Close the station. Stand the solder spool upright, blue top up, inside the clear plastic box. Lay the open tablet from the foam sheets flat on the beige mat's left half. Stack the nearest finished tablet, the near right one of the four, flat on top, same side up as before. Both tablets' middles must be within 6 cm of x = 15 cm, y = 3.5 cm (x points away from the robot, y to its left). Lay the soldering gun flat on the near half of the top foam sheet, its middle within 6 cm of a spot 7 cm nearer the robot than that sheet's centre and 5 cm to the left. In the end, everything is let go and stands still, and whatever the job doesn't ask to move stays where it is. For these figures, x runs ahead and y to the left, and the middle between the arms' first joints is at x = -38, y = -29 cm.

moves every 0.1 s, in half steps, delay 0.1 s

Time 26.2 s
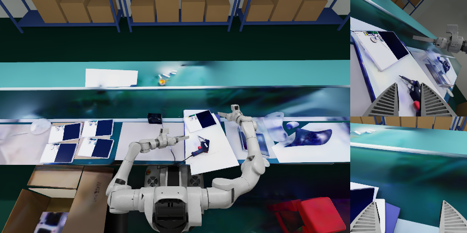C556 R603823478484565575598500521119e599766333 L517817418583539540554426459043e401789316

L443508580434462455495e529510514
L453516576445466462494e520502519
L457526577455468468500
L476542563475482481500
L494552552492494492500
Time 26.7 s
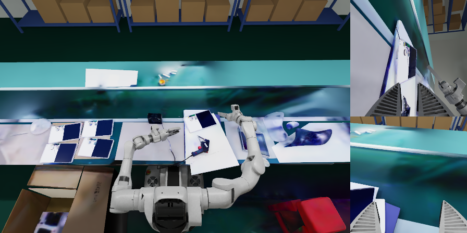C556 R603823478484565575598500521119e599766333 L505823436582532547529405513032e408791319

L503552538
L505548530
L501532518
L498518510
L498506506
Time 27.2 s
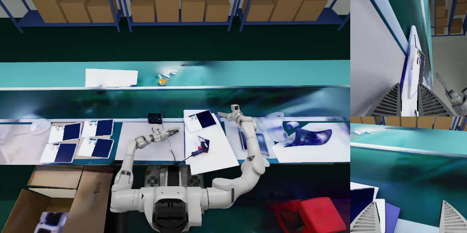C556 R603823478484565575598500521119e599766333 L505836443582531548527405516032e409788327

L498500504
L498496504
L498496504
L498496504
L498496504
L498496504
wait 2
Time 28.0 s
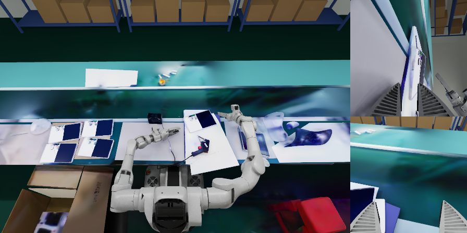C556 R603823478484565575598500521119e598766333 L505836443582531548527405515032e409787328

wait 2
R498514506
R495526511
R489544521
R485552531
R481552529
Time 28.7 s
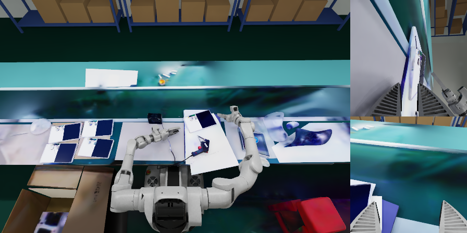C556 R603830479485565574598499520119e595768336 L505836443582531548527405515032e409787328

R478544528
R474528520
R471516512
R470504500
R463502489
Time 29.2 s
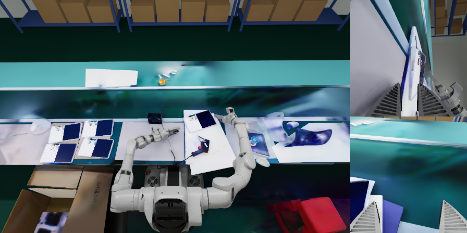C556 R598839483484565575598500521119e589771339 L505836443582531548527405515032e409787328

R457504478
R453506472
R450508470
R450510468
R457510473
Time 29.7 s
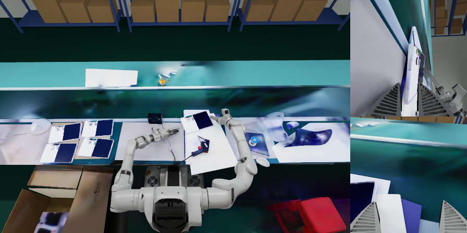C556 R588838479485564576598499520119e591775333 L505836443582531548527405515032e409787328

R464512476
R478512484
R487510490
R492508494
R492508494
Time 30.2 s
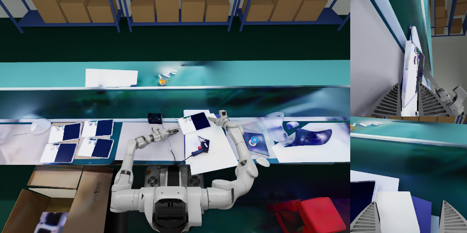C556 R584838477485564576598498520119e592777330 L505836443582531548527405515032e409787328

R492508494
R492508494
R492508494
R492508494
R492508494 L502504501
R492508494 L504506500
R492508494 L504508500
R492508494 L507510499
R492508494 L507510499
R492508494 L508508497
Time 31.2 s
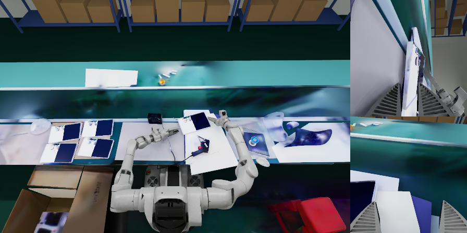C556 R584838477485564576598499520119e592777330 L505837444582531548527405516032e409787328

R492508494 L508508497
R492508494 L510510498
R492508494 L510510498
R492508494 L508508497
R492508494 L508508497
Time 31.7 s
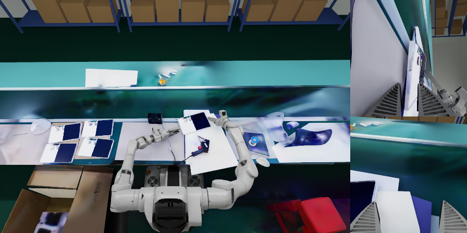C556 R584838477485564575598499520119e592777330 L506839444582531548527405516032e410787329

R492508494 L508510497
R492508494 L510510498
R492508494 L500500500
R492508494 L500500500500500500500
R492508494 L503500499
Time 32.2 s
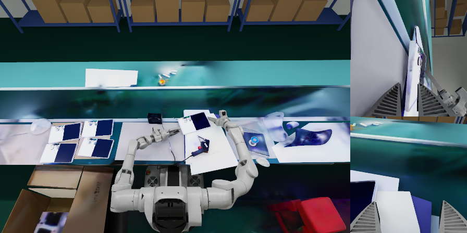C556 R584838477485564575598499520119e592777330 L506839444582531548527405516032e410787329

R492508494 L503500497
R492508494
R492508494
R492508494 L509498499
R492508494 L515498500
R492508494 L523498503499500502500
R492508494 L526500505
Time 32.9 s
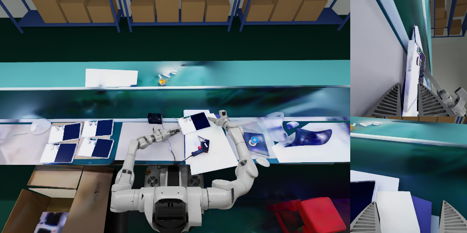C556 R584838477485564575598499520119e592777330 L508839445582531549527405516032e411787330

R492508494 L529498508
R492508494 L528498512
R492508494 L524496510
R492508494 L520490508501502498500
R492508494 L518486508504502495500
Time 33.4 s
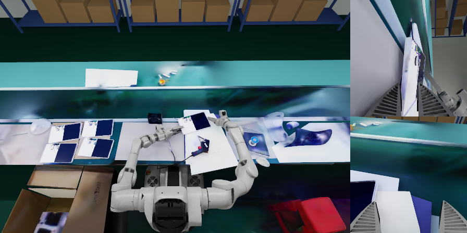C556 R584838477485564575598499520119e592777330 L513838447582531549527405516032e414787332

R492508494 L518478508505500493500
R492508494 L523482507506500492500
R492508494 L527484509506502490500
R492508494 L522490509504502491500
R492506494 L517486511506500492500
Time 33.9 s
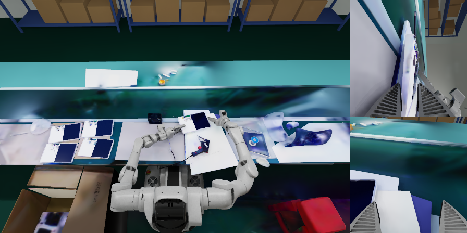C556 R584838477485564575598499520119e592777330 L517835449584524549521403512032e416785335

R491506496 L511490505505500493489
R491506496 L507494499504500495488
R493504497 L505494498502502494489
R493504497 L503496497502502494495
R493504497 L503498499501500498484
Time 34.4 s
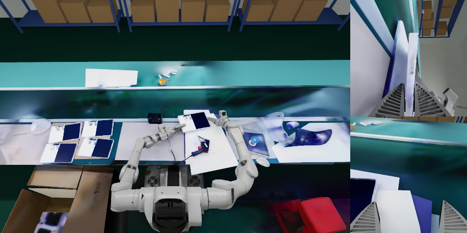C556 R584838476485564575598499520119e592777330 L519833450585517550515402509017e417784337

R494504498 L503500497500500500485
R494504498 L503500497500500500486
R494504498 L503500497501502498486
R494504498 L503498497501502498486
R494504498
